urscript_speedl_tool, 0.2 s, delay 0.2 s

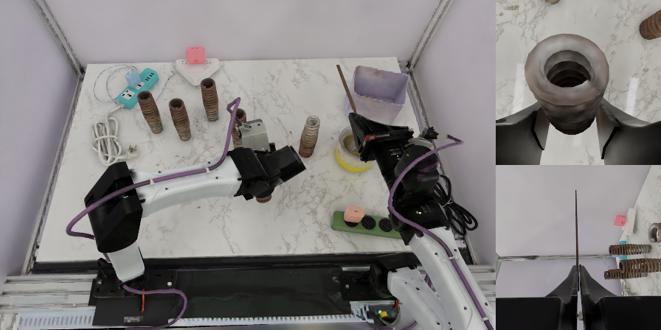R 233 634 477, -16 2 99, 0 100 -2, 3. L 22 804 432, -3 71 71, 98 -12 17, 47. Camera 936, -1 87 49, 100 1 0

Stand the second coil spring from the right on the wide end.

speedl(in_tool([0.000, 0.000, 0.000, 0.00, 0.00, 0.00]), a=5) # right
rq_move(255) # right
speedl(in_tool([0.060, 0.046, 0.129, -0.11, 0.60, 0.22]), a=5) # left
rq_move(248) # left
